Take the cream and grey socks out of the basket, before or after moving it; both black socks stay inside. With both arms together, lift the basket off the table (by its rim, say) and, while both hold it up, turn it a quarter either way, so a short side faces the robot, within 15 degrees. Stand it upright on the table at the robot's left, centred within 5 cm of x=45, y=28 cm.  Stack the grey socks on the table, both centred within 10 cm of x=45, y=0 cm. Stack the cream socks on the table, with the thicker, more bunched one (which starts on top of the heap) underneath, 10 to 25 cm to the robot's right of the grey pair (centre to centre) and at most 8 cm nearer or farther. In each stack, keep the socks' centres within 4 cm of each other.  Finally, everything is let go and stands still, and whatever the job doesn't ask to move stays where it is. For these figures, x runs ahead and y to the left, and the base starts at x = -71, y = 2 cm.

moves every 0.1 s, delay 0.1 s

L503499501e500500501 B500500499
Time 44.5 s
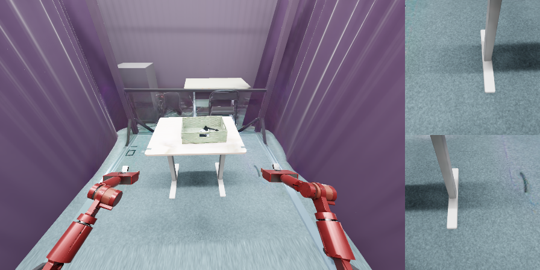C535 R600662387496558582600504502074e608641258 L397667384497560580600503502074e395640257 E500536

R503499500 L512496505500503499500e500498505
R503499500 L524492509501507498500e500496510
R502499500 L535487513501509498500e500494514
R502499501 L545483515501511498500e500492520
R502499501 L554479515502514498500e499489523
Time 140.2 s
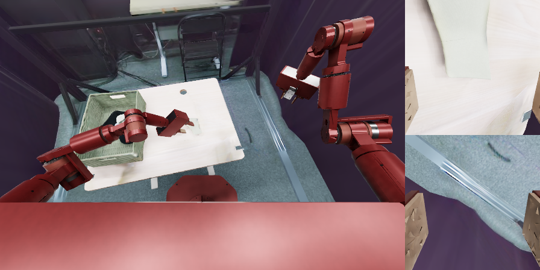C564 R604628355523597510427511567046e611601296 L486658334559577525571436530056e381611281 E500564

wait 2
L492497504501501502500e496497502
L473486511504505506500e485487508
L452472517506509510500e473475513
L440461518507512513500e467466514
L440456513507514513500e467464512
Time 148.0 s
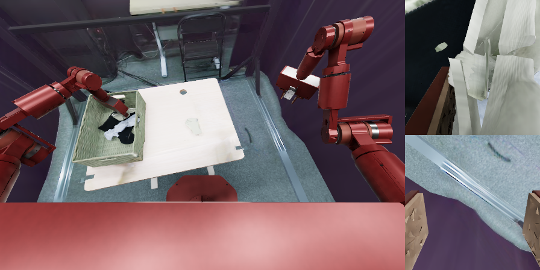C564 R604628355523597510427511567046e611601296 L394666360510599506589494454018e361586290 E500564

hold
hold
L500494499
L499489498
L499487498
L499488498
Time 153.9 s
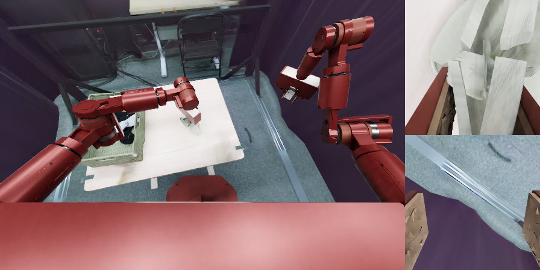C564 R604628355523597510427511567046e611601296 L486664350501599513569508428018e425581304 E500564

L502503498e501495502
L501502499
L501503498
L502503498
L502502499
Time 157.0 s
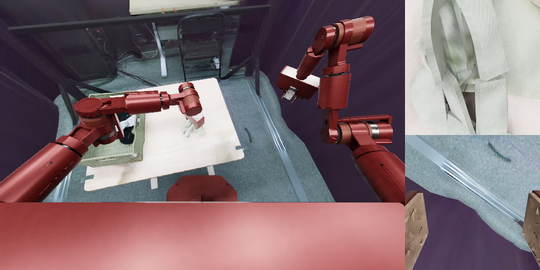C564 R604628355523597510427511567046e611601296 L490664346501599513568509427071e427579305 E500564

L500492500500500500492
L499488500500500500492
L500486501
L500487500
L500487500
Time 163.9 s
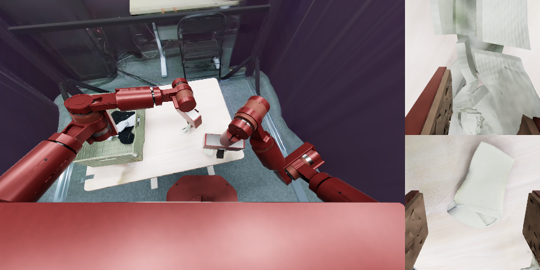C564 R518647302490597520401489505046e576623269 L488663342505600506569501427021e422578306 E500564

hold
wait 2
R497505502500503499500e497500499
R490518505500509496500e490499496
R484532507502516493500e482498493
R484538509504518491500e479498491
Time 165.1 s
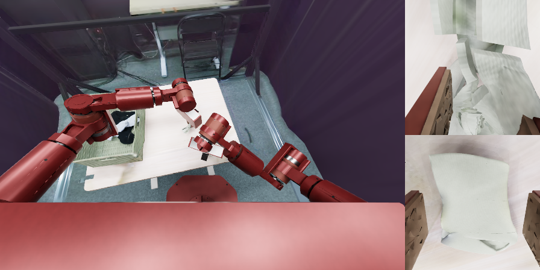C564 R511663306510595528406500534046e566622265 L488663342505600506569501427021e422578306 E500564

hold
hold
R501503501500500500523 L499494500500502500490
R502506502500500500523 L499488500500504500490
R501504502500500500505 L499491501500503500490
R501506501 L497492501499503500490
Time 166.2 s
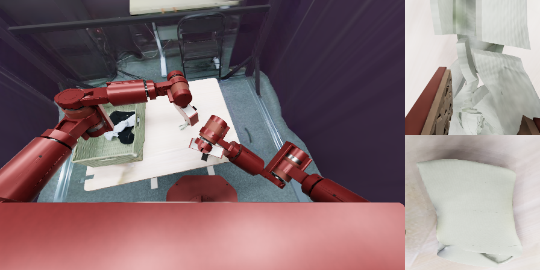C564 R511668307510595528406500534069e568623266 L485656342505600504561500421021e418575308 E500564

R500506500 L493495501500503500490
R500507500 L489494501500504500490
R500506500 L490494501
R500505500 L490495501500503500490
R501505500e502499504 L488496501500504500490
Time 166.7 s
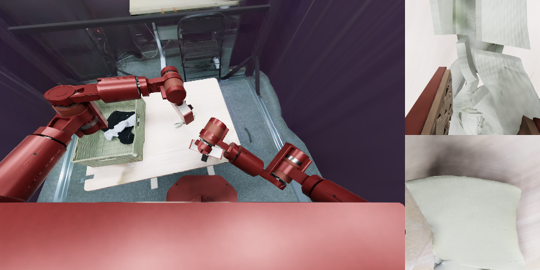C564 R511672307510595528406500534069e569623266 L480653343505600504555501416021e412573309 E500564

R500504499e502499504 L488497501499503500490
R500502500 L493498501
R500502500 L493498500
R500502500 L491498500500502500490
R500502500 L491499501
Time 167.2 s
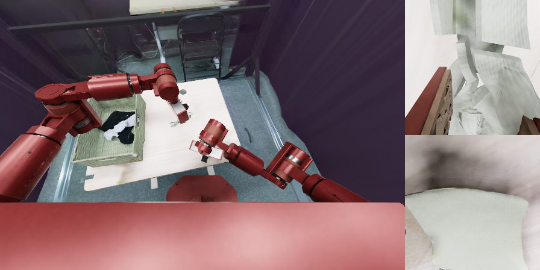C564 R511673307510595528406500534069e569623266 L475651343505600503551500414021e408572309 E500564

R500502500 L492499501500501500490
R500502500 L492499501500502500490
L494499500
L494499500
R500501500 L494500501500501500490
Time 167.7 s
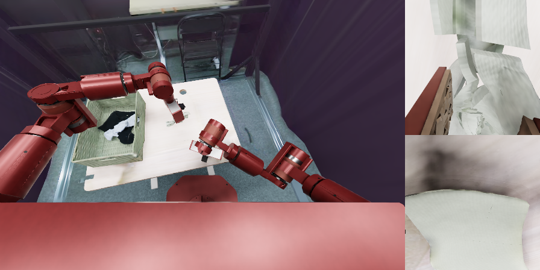C564 R511674307510595529406500534069e570623266 L471651343505600503549500413021e404572310 E500564

L495500501
R500501500 L496500500
L496500500500501500490
R500501500 L497500500
L497500500
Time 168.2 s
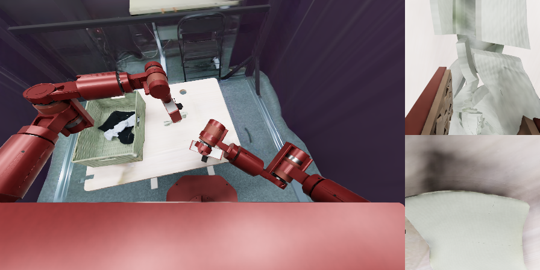C564 R511674307510595529406500534069e570624266 L469650343505600503548500412021e402572309 E500564

R500501500 L497500500
L497500500500501501490
L497500500
R500501500 L497500501
L497500501
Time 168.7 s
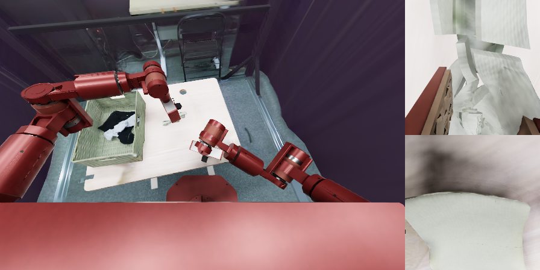C564 R511674307510595528406500534069e570624266 L468650344505600503547500412021e401572309 E500564

R500501499 L497500500500501500490
L497500500
R500501500 L496500500
L497500500
hold
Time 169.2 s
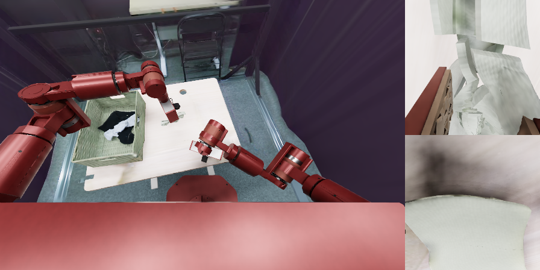C564 R511674307510595528406500534069e570624266 L466650344504600503546500411021e399572309 E500564

hold
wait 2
R500500500500500500495
R500500500500500500495
R500501500499500500493
R500501500499500500493
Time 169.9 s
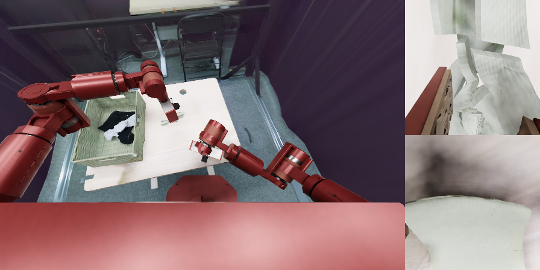C564 R511675307510595528406500534062e570624266 L466650344505600503546500411021e399572309 E500564

R500500500500500500493
R500500500500500500493
R500500500500500500493
R500500500500500500493
R500501499500500500493
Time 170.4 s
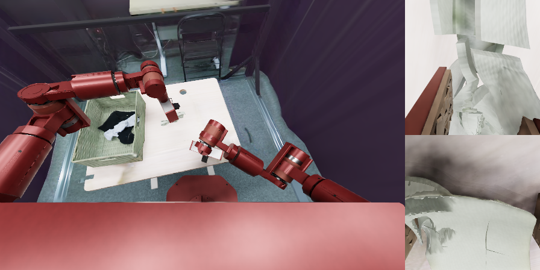C564 R511675307510595528406500534054e570624266 L465650344505600503546500411021e399572309 E500564

R500500500500500500493
R500500500500500500493
R500500500500500500493
R500500500500500500493
R500501500500500500495
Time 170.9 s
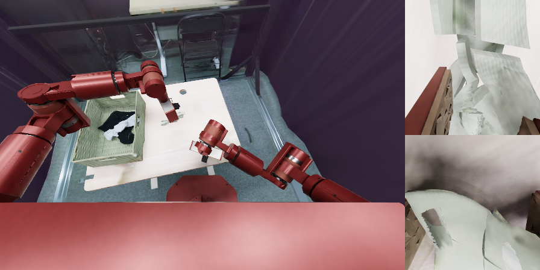C564 R511675307510595528406500534049e570624266 L465650344505600503546500411021e399572309 E500564

R500500500500500500495
R500498502500498500506
R499498505500496500500
R498498509500493500500
R497498512500490500500
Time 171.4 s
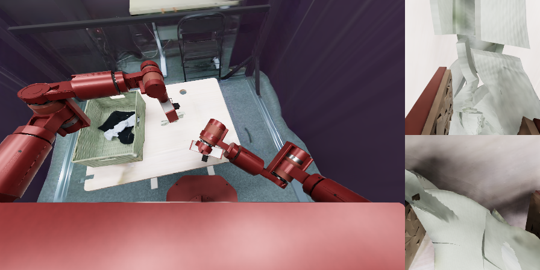C564 R511674309508595529404500528049e570623267 L465650344505600503546500411021e399572309 E500564

R498499508500494500500
R497499508500494500500
R496500512500491500500
R496500513500490500500
R495500512500491500500
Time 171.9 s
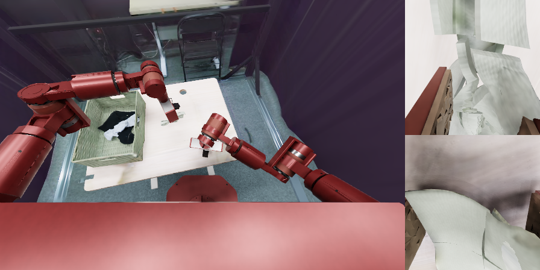C564 R509673315503595530401500511049e572621272 L465650344505600503546500411021e399572309 E500564

R494500513500491500500
R494500513500491500500
R496500509500494500500
R496500509500494500500
R494501511500492500500
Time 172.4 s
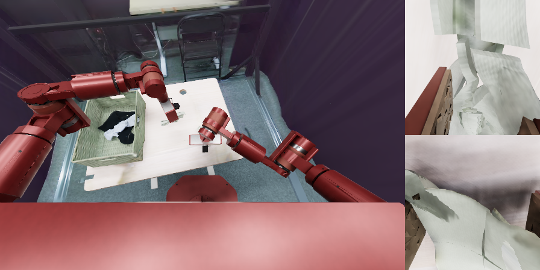C564 R506673320500595530400500498049e572619275 L465650344505600503546500411021e399572309 E500564

R493500512500492500500
R494500510500493500500
R493500510500493500500e495498501
R492500511500492500500e494497500
R492500510500493500500
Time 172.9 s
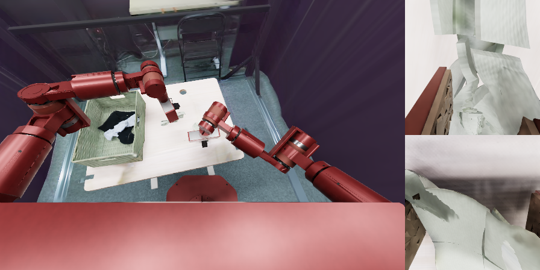C564 R503674327496595529402501482049e571616278 L465650344505600503546500411021e399572309 E500564

R493500510500494500500
R492501510500493500500
R491501511500493500500
R491500511500493500500
R495500506500496500500
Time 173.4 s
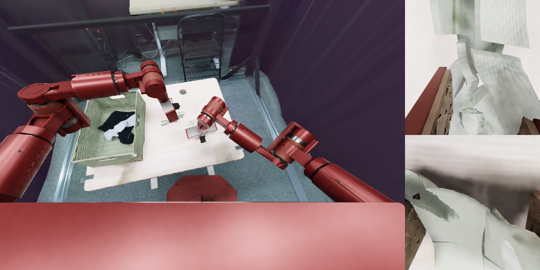C564 R498674333491596528405501468049e569613281 L465650344505600503546500411021e399572309 E500564

R496501504500497501500
R495502506499496500500
R497502504499498500521
R499500500500499500521
R500500500500500500505
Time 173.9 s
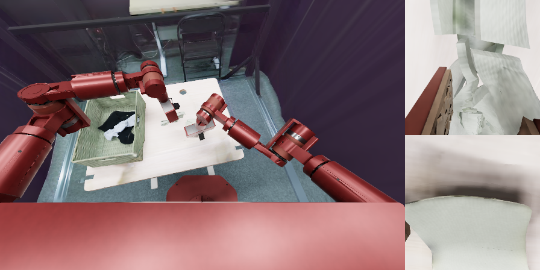C564 R497674335490596528407501464069e567611282 L465650344505600503546500411021e399572309 E500564

hold
hold
hold
R500494499
R500488498
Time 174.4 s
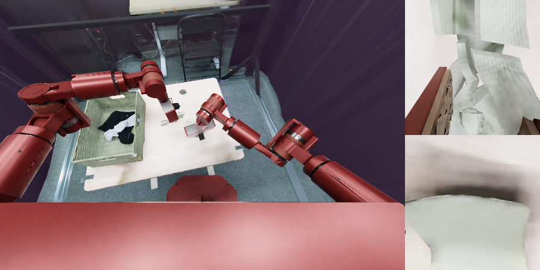C564 R497674335490596528407501464069e568611282 L465650344505600503546500411021e399572309 E500564

R501490498
R501490498
R502488497
R502487496
R501488496
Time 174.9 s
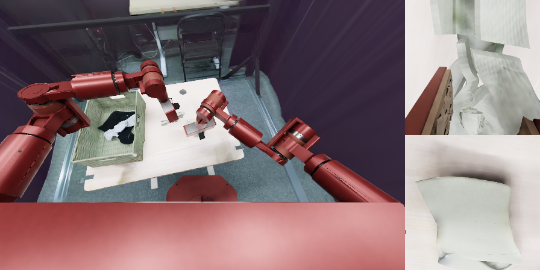C564 R497668333490596527407501464069e568610283 L465650344505600503546500411021e399572309 E500564

R502488496
R501492497
R500497499
hold
hold
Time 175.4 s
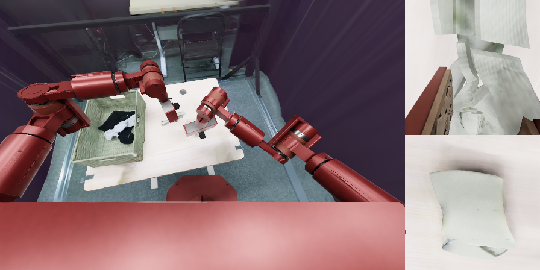C564 R498663332490596527407501464069e570610284 L465650344505600503546500411021e399572309 E500564

hold
R501500500e502502500
R503497497501499501500e507504499
R506494493502498502500e513508498
R510492490503497502500e518511496
R513490487504497503500e522514494
R516488483505496503500e525515493
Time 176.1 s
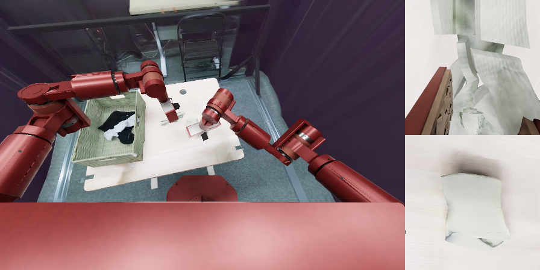C564 R500659329485594531408499460069e575613283 L465650344504600503546500411021e399572309 E500564

R519487479505496503500e528515491
R523488477505496503500e529516489
R525488475506496503500e530515488
R525489473506496502500e529513487
R524490473505496502500e526512487
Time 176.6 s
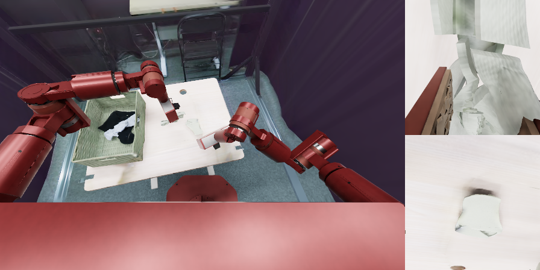C564 R511652316477589539412498453069e590621278 L465650344504600503546500411021e399572309 E500564

R523491474504497502500e524510487
R520493478504497501500e520507489
R515495483503498500500e515505492
R509497490e508503495
R504500497e504502497
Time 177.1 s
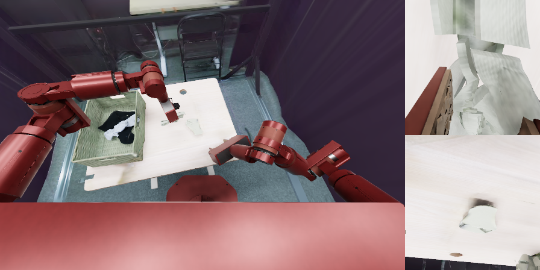C564 R521648304473586544415500448069e600625272 L465650344504600503546500411021e399572309 E500564

hold
hold
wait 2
L503502501499501500490e503501500
L510506503499502500490e513501501
L519511506499503500490e525501501
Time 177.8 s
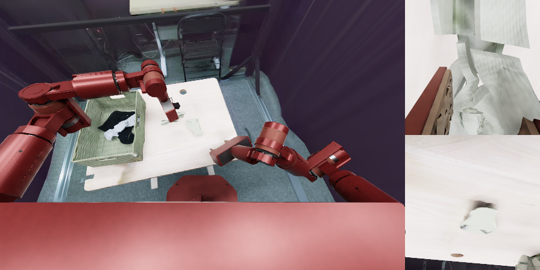C564 R522648304473586544415500448069e600626272 L466650344504600502545500411021e401572309 E500564

L526513508498503500490e536501500
L531513509498503500490e543501498
L533512510500504500490e546501496
L532509509501504500490e543501493
L529506507501503500490e539500492
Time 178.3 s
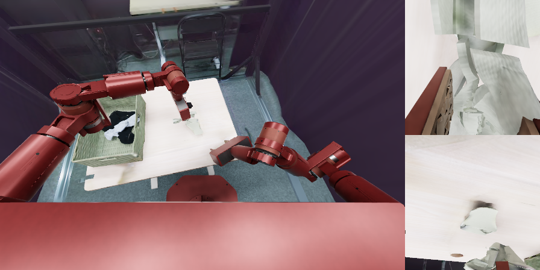C564 R522648304473586544414500448069e600626272 L481656350504600501539499408021e419572308 E500564

L524504505501503499490e530500493
L515502503e518500495
L505500501e506500498
hold
hold
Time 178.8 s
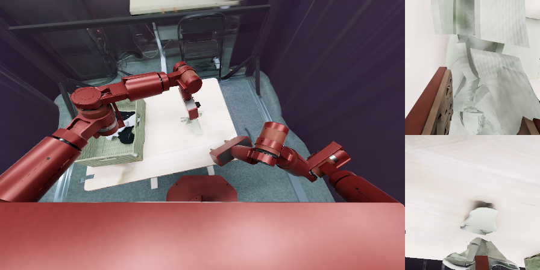C564 R522648304473586544414500448069e600626272 L489658352505600502536500407021e432572306 E500564

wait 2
L501506499
L501510498
L501510498
L501508496
L503506494
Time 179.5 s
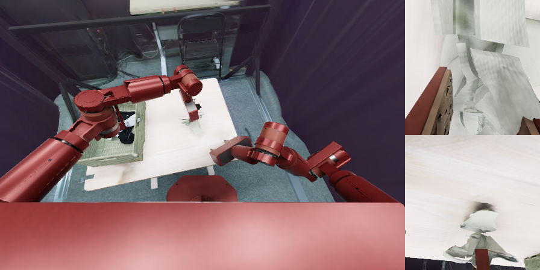C564 R522648304473586544414500448069e600626272 L490661351505600502536500407021e432574305 E500564

L503505494
L502503496
L501503496
L501504496
L502504496
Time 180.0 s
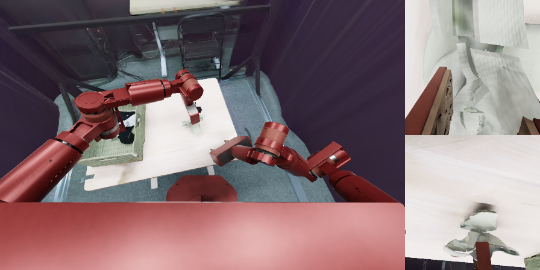C564 R522648304473586544414500448069e600626272 L491663348505600502536500407021e432575305 E500564

L502503497
L501503497
L501503497e499496502
L501502498e499496502
L500501499
